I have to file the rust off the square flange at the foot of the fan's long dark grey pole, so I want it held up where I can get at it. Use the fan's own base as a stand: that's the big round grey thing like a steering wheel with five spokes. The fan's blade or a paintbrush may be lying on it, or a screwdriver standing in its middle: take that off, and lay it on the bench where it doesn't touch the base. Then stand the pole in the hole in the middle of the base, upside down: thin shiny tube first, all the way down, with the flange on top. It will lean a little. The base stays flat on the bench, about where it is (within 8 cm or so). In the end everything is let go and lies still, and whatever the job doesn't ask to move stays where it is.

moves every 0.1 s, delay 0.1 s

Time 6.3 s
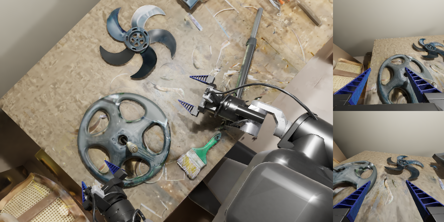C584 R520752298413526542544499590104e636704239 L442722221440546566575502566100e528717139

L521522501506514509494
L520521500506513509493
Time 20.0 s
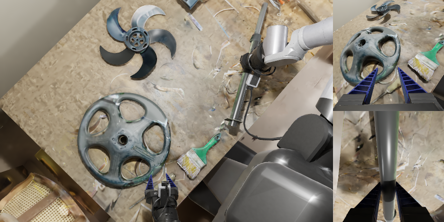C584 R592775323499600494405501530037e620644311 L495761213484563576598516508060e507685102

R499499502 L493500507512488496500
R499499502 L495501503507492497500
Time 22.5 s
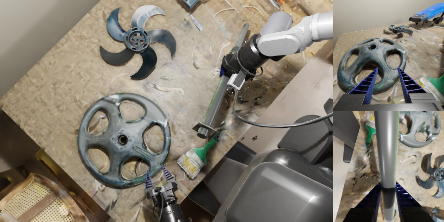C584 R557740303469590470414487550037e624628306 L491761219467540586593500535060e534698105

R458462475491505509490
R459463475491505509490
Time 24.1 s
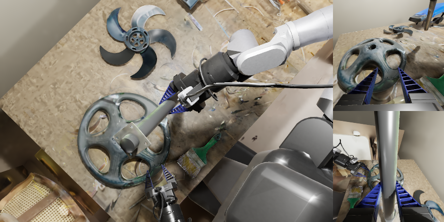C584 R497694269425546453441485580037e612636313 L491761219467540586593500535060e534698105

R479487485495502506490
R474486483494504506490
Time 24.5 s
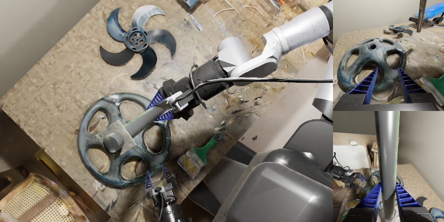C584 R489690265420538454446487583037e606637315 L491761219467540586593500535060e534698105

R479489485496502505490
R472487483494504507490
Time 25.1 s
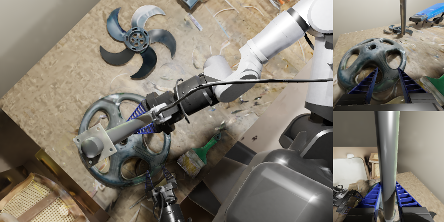C584 R475684256413523456453492588037e587631314 L491761219467540586593500535060e534698105

R469489480493504508490
R479491487496502505490e479516499
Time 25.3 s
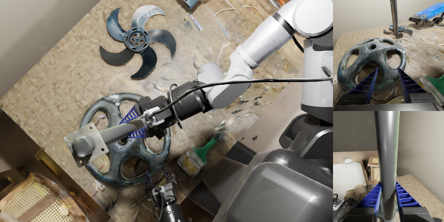C584 R469683252411517458457494590037e580632313 L491761219467540586593500535060e534698105

R479492487496502506490e481522499
R471490484493504508490
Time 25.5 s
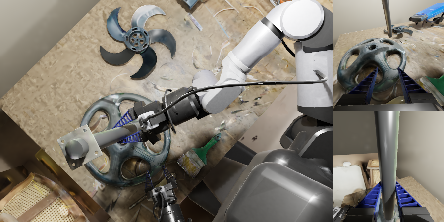C584 R465682250410514459458495591037e575636313 L491761219467540586593500535060e534698105

R470490480493504508490
R479491486495503506490
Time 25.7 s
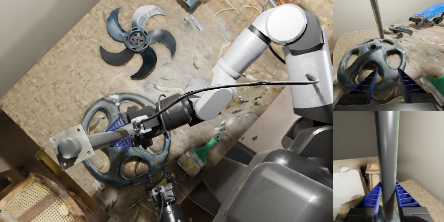C584 R457681246408506462462499592037e568641311 L491761219467540586593500535060e534698105

R487501493497502504490
R492508495498501503490
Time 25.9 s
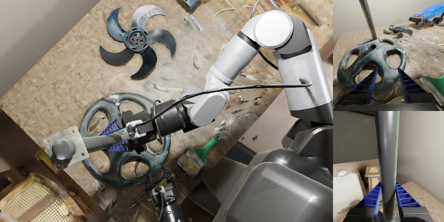C584 R455681245407503463463499593037e564643310 L491761219467540586593500535060e534698105

R494510496e495521499
R495506496e497518499
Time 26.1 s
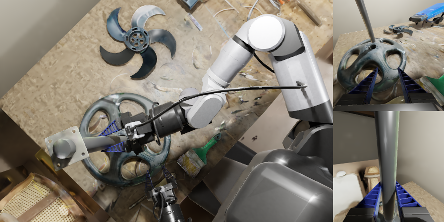C584 R454685244407503464464500593037e563648310 L491761219467540586593500535060e534698105

R496502497
R498501496
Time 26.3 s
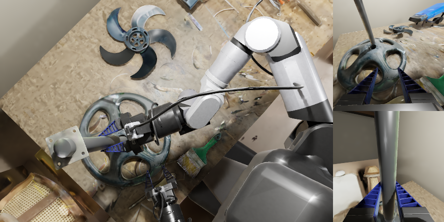C584 R453687244407503464464500593037e563650310 L491761219467540586593500535060e534698105

R498500497
R498501497
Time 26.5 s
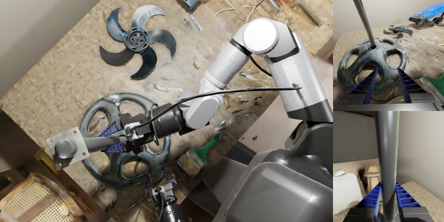C584 R453688244407503464464500593037e562651309 L491761219467540586593500535060e534698105

R499501498
R499500497
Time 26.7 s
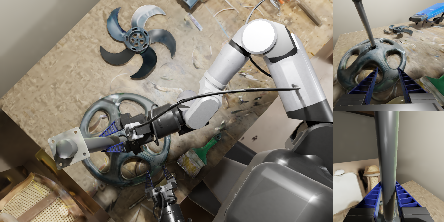C584 R453690244407502464464500593037e562653309 L491761219467540586593500535060e534698105

R499498498
R499496497
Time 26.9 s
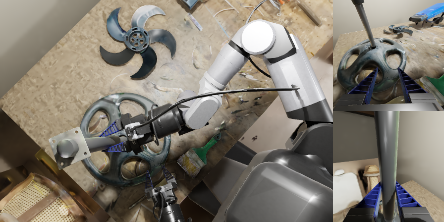C584 R453691244407502464464500593037e562653309 L491761219467540586593500535060e534698105

R499495498
R499494497
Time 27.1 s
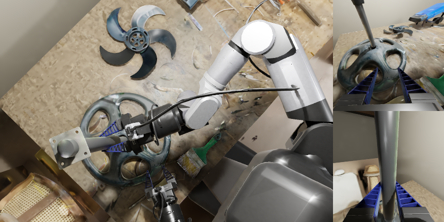C584 R453691244407502464464500593037e562654309 L491761219467540586593500535060e534698105

R499494497
R499494497
R499495497
R500496498
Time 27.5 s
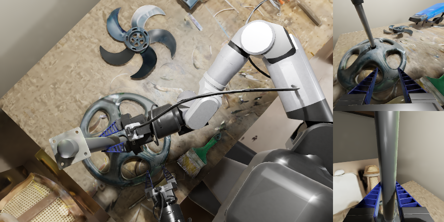C584 R453690243407502464464500593037e562654309 L491761219467540586593500535060e534698105

R500497499
hold
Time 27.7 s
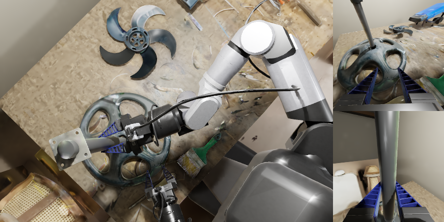C584 R453690243407501464464500593037e562653309 L491761219467540586593500535060e534698105

hold
hold
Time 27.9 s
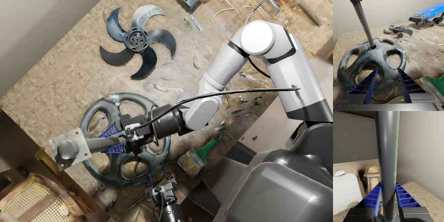C584 R453690243407501464464500593037e562653309 L491761219467540586593500535060e534698105

hold
R498503500
R497505501
R498505501
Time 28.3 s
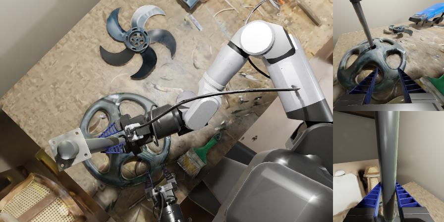C584 R452690243407501464464500593037e561654309 L491761219467540586593500535060e534698105

R498506501
R498508500
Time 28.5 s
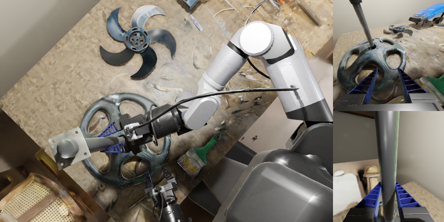C584 R452690243407501464464500593037e561655309 L491761219467540586593500535060e534698105

R499507500
R500507500
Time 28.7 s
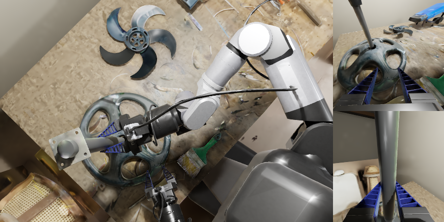C584 R452692243407501464464500593037e561655309 L491761219467540586593500535060e534698105

R500508500
R500509501
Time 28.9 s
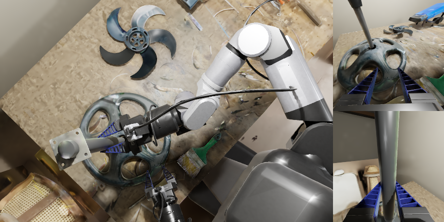C584 R452692243407501464464500593037e561656308 L491761219467540586593500535060e534698105

R500508501
R500508500
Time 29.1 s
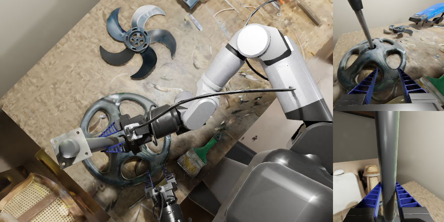C584 R452694243407501464464500593037e561657308 L491761219467540586593500535060e534698105

R500508500
R500506501
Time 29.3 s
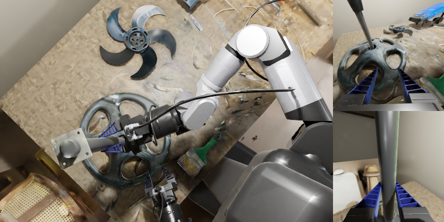C584 R452695243407500464464500593037e561658308 L491761219467540586593500535060e534698105

R500504501
R501503500
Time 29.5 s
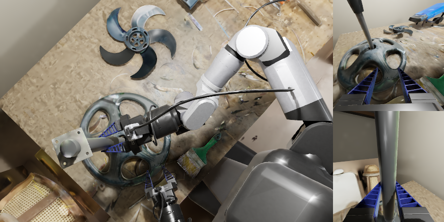C584 R452695243407500464464500593037e561658308 L491761219467540586593500535060e534698105

R501503500
R501503500
R501502500
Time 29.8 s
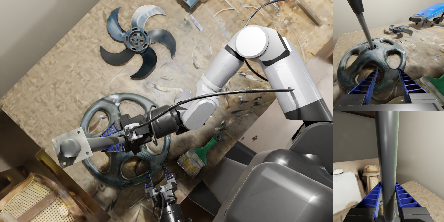C584 R452695243407501464464500593037e561658308 L491761219467540586593500535060e534698105

R500502500
hold
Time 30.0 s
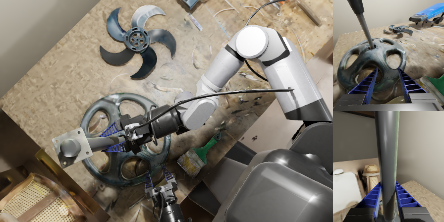C584 R452696243407501464464500593037e561658308 L491761219467540586593500535060e534698105

hold
hold
